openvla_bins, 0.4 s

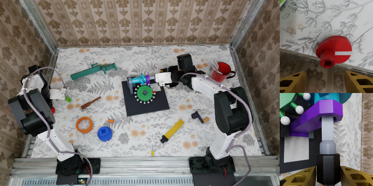R 116 -86 1022, -58 -7 81, -15 -97 -19, 27. L -483 54 1019, -26 49 83, 29 86 -41, 44. Camera 965, -2 -50 -87

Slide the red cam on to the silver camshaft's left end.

121 129 128 127 129 128 69 128 128 128 128 128 128 121
